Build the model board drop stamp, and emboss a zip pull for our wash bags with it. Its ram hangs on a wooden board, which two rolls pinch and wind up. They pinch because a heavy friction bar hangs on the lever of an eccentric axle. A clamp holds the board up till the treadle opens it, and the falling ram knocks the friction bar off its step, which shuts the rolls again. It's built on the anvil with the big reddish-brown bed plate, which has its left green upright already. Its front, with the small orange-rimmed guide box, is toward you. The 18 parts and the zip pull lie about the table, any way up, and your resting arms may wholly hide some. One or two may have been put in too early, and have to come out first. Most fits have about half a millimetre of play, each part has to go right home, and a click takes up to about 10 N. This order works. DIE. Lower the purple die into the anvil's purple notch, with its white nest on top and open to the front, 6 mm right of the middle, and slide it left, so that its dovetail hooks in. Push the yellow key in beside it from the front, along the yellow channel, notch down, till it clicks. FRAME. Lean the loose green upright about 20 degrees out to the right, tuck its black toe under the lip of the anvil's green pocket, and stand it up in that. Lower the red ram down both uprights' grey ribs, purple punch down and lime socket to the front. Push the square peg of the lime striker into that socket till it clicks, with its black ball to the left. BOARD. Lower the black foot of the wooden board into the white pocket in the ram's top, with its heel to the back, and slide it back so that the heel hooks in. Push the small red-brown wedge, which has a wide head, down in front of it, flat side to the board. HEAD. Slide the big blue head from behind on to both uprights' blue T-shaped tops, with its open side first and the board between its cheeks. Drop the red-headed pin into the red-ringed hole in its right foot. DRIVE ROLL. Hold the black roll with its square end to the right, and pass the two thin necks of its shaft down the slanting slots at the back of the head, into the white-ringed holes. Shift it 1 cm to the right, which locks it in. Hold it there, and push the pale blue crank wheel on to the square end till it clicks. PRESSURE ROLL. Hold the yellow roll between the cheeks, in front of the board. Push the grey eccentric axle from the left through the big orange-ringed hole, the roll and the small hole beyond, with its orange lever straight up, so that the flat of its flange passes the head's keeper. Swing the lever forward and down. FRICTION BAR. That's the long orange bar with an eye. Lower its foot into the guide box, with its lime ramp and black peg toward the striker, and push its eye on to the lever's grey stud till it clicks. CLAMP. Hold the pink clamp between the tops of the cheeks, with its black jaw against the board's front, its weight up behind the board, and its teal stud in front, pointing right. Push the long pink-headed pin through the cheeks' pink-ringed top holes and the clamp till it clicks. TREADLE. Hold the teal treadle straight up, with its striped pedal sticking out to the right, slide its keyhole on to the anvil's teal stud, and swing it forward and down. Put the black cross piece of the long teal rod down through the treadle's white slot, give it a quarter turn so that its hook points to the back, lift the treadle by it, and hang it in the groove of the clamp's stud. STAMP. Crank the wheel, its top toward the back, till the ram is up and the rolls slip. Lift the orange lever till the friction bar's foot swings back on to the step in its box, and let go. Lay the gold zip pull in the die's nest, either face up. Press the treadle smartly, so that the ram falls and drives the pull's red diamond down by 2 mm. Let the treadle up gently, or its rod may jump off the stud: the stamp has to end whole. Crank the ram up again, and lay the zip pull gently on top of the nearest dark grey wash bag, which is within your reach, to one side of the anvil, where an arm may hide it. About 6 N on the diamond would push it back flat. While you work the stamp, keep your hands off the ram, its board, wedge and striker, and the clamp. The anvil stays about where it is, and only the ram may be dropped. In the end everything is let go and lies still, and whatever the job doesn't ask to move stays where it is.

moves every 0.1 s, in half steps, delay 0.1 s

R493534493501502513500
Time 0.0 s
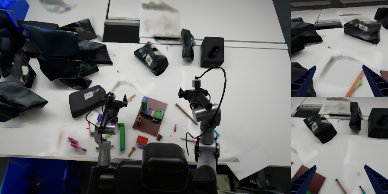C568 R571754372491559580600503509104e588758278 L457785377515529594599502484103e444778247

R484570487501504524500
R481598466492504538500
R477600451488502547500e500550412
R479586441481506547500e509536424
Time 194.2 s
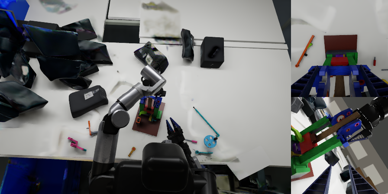C568 R539774327456491589546412514038e588764200 L515765365505598517596500472092e472695306

L497500491
L496500488497500501500
L497500486494500501500e508490495
L498498484493500503500e510490495
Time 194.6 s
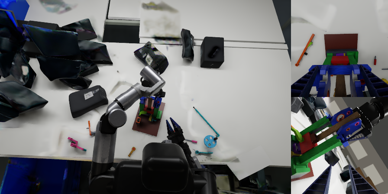C568 R539774327456491589546412514038e588764200 L514766363505599516596500472092e469694306

L497498491
L498498489494500501500
L497498486
L498498484494498501500
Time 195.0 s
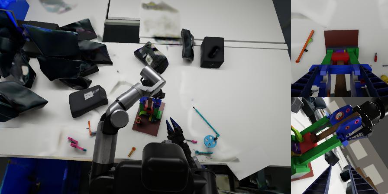C568 R539774327456491589546412514038e588764200 L513766361503599513596501472092e471693306

L500500486
L502500489
L502498489496502499500
L501498491
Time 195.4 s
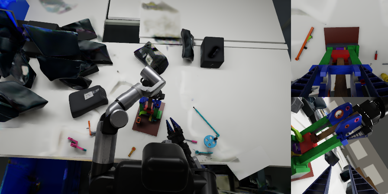C568 R539774327456491589546412514038e588764200 L512766359502599510596501472092e470692306

L502498494e501488496
L503498495e499488497
hold
hold
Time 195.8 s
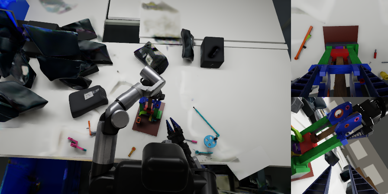C568 R539774327456491589546412514038e588764200 L513766358503600509596500472092e470692305

hold
hold
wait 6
L502500497
L502500494
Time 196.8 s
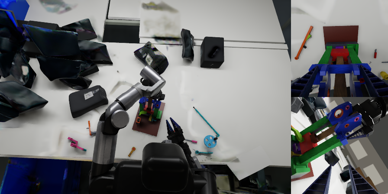C568 R539774327456491589546412514038e588764200 L513766358503600509596500472093e470691305

L503492502504498498500
L505482508507498497500
L501458503519500496500
L498438499530500494500
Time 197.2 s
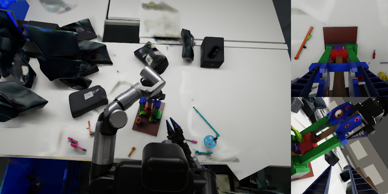C568 R539774327456491589546412514038e588764200 L513763358504599513596499473093e468688305

L494428487519504496500
L496432481506506499500
R503510507493496503500 L491456511503500492500
R504520512487492506500 L485482533503498485500
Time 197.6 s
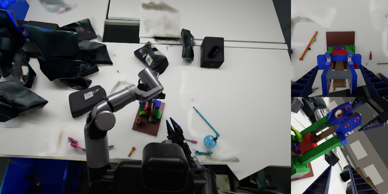C568 R539775327455492589546413515038e590764201 L512750356508597523596499472093e458678302

R505540525475484510500 L460496543501494484500e449524512
R506558535462480514500 L443494544501492484500e440524508
R508560539456482512500 L435492537502492489500
R507558538454484513500 L437492528504492493500
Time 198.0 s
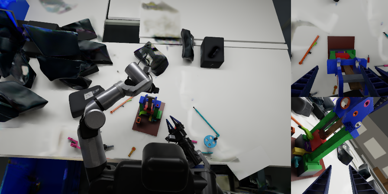C568 R540784333446506584551423539038e604761213 L504748364517596524596489476093e448680302

R508554532454488513500 L434496517505494496500
R512550529453490510500 L427502512504494498500
R514546523452496507485 L426508504
R516542523452500504485 L427512498500496500500
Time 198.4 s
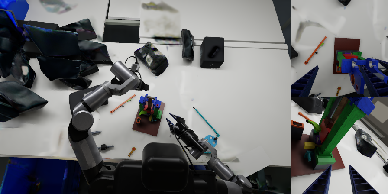C568 R542795339438529573554447566036e619751232 L490747366519595527597486480093e437680300

R516536513449504505492e537428593 L428514494
R521532511451508502500e528424590 L429516492501498503500
R520528506454512501500 L427516491502496504500
R521526501453516498500 L428514489
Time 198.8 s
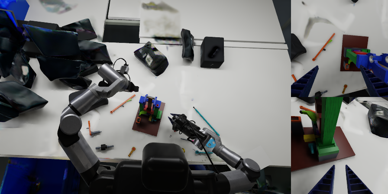C568 R546803341440551561559477578025e626738250 L476749364518595527597487482093e426681296

R521522497454520497500 L427514488502496501500
R519518496457524496500 L429516487
R517516492458528494500 L431516486502496504500
R513512492461530494500 L431514486504496505500
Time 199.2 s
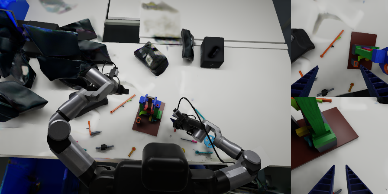C568 R550809339450572549571501571025e625733259 L462752361516595528598488484093e416681290

R511508490464532493500 L432512487504496505500e457514467
R513508487463532490500 L432514487502496504500e459514468
R511506483467534488500 L437512483503496502500
R509506482468536486500 L434510484505496503500
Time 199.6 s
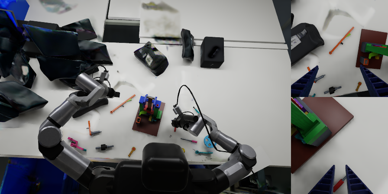C568 R554811335466587536586513549025e621734267 L449754358513595530599490487093e408683283

R508510477469536485500 L433512482504496505500
R507508478472538484500 L435512482504494505500
R506506473473538483500 L435512482506494506500
R507506471473538483500 L437510480506496506500
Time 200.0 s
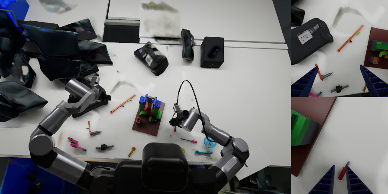C568 R556813330485596523597511521025e614736276 L436756354510594533599493490093e401684275

R505506470474538481500 L435510479506494506500
R506506468475540479500 L435510479506494506500
R502504471480534480500 L445510481503496507500
R503504473483528482500 L453508484503496507500
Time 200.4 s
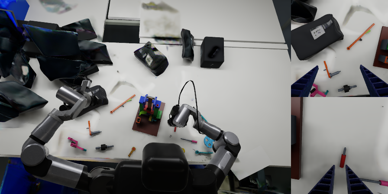C568 R557814323503600506600498492025e606738284 L423758349505593536600497494093e396685266

R500504481487520487500 L464504489504496505500
R500502488492516490500e484482521 L472504491
R501502496496508495500e495480516 L487502498
L492502502
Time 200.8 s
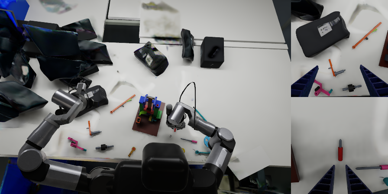C568 R557815319512599497597488479025e600737288 L418758346502593537600499496093e394686262

L495500504
L495500504
L496502502
L496502502
L496500502
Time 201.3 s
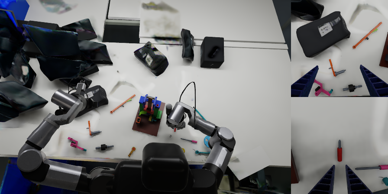C568 R558815319512599497597487479025e600736288 L417759347502593537600499496093e394686262

hold
hold
R503514499
R503524499
R504528498
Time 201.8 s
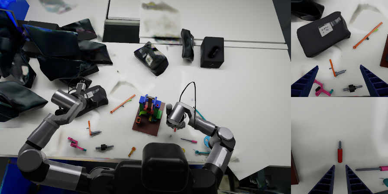C568 R558816319512599497597488479025e600737288 L417759347502593538600500496093e394686262

R501524498500502500500
R503520499e502490504
R503516499e501488506
R506508502
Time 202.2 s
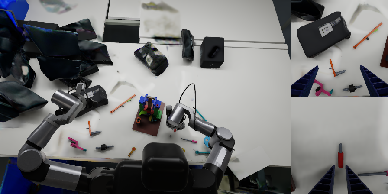C568 R558821319512599497597488478025e600737288 L417759347502593538600500496093e394686262

R503510499
R503514499
R501514498
R499510497500500500476
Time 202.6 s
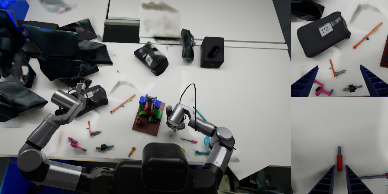C568 R559823319512599497597488478025e600737288 L417759347502593538600500496093e394686262

R501504498500500500476
R501502498500500500488
R499502497500500500490
R499502497500500500490
R501502498500500500490
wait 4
R501488498
R501476498
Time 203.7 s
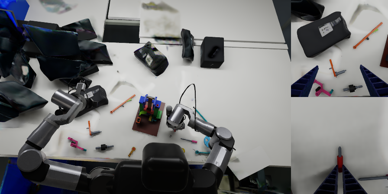C568 R559823319512599497597488478011e600737288 L417759347502593538600500496093e394686262

R483462501497510508490 L520512510508510495500
R466452504496520517490 L538524522513520492500
R454450508494530527490 L557540525518530488500
R450450508494536532490 L571544530523536486500
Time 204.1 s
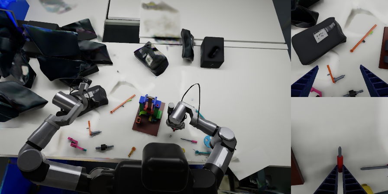C568 R554816319503600493595495469011e602735288 L422761351510589544599497485093e393686262

R449450509491538535490 L575548520524538485500
R450450508490536534490 L576546519526536486500
R453448510489536536490 L575544513528534487500
R453446510489536536490 L576542509529534485500
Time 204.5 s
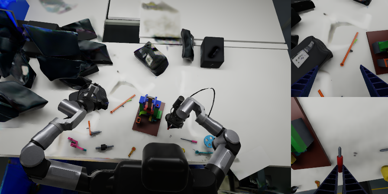C568 R543806320477597489582514445011e606735285 L437769357532576556591493458093e393689263

R458446513487536535490 L574540503530530486500
R458444513486532536490 L574538500531528489500
R464442515485532538490 L581534493532526492500
R466442516485532538490 L580528495533522490500
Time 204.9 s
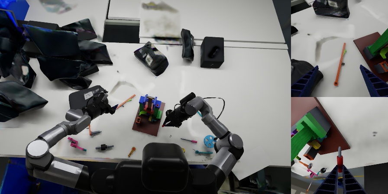C568 R534794321450586488561526425011e609736281 L453776359550559564578500438093e393694267

R470440516485532538490 L581526486535520490500
R470438516484530540490 L578522479536518488500
R476438518484528540490 L573522469536512488500
R478438519482528538490 L573520464538508489500e509580520
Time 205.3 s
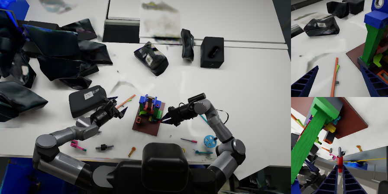C568 R527781324426567493535530412011e612740275 L469779357563535569569515430093e394705273

R481436519481528540490 L573518457536502488500e512590515
R484434518483526541490 L574508455536498488500
R492436516482524543490 L574500448536494492500
R497434515482522543490 L575498444535490494500
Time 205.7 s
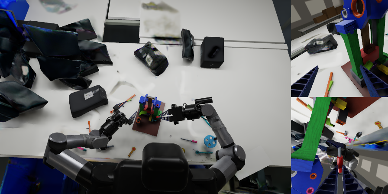C568 R523768328409542502509525404011e613746269 L484781350565510575570531436093e398723277

R501434524483524541490 L571494442530486494500
R500432536483524541490 L571488442529484495500
R497442546485524538490 L565482444525482498500
R496454557485526533490 L557478449521480497500e555592474
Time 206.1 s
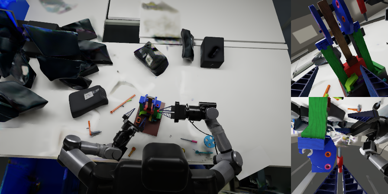C568 R522754334402514514487512401011e611752263 L498778338557489582576544453093e407743278

R498476551489520521490 L540482464514484497500e542566475
R500492540493514514490 L525488476508490498500
R500500529495510508490e481518500 L515490488506494502500
R500500519497506505490 L511494490503496499500
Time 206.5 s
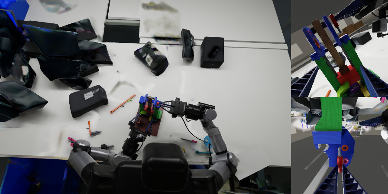C568 R522750343404502526474502404011e607757262 L506775331549481585581548465093e416756274

R502500508 L505496496
hold
hold
hold
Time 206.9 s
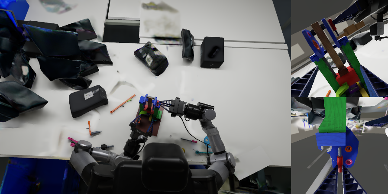C568 R522751345404500528472500404011e606758262 L507774330548480586581548466093e417758274

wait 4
R502504501
R504510501
R506514499
R504510501
hold
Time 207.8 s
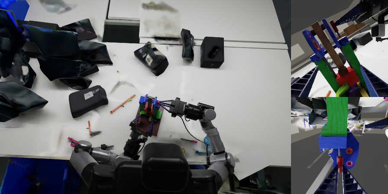C568 R523753345404501528472500404011e605759262 L507774330547480586581547466093e417758274

hold
R498502499
R498504499
R500506500
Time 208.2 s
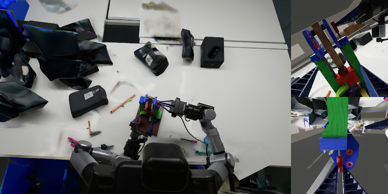C568 R523753345404500528472500404011e605759262 L507774330547480586581547466093e417758274

R501508498
R501508498
R498510499
R500512500
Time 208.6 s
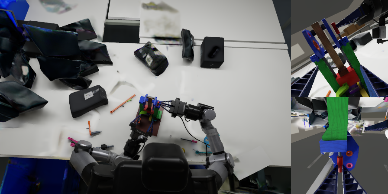C568 R523754345404500528472501404011e604759262 L507774330547480586581547466093e417758274

R500514500
R500516500
R500518500
R500518500
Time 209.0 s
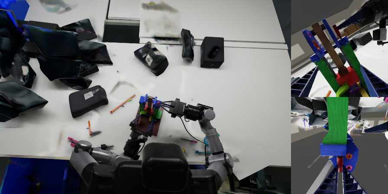C568 R523756345404500528472501404011e604760262 L507774330547480586581547466093e417758274

R500518500
R500512500
R500506500
R500504500
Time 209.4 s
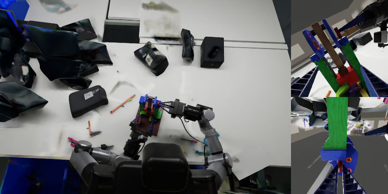C568 R523758345404500528472500404011e603761262 L507774330547480586581547466093e417758274

R500504500
hold
hold
hold
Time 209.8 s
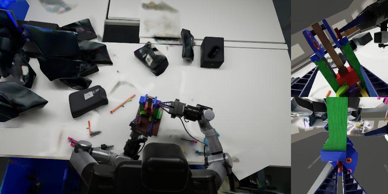C568 R523759345404500528472500404011e603761262 L507774330547480586581547466093e417758274

hold
R500500500503500499514
R500500500503500499512
R500500500500500500509
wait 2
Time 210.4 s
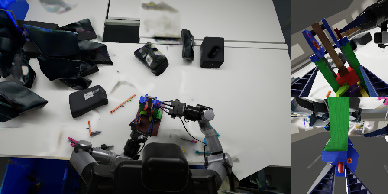C568 R523759345404500528472501404022e603760262 L507774330547480586581547466093e417758274

hold
R519498493
R539500487
R551500488
R550500489
R530500494 L485514505488492507500
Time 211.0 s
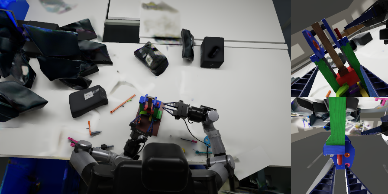C568 R530759343404500528472501404022e606760260 L507774330547480586581547466093e417757273

R512502500 L470526509477484514500
L439542510465482510500
L414556511458482509500
L400560504462490507460
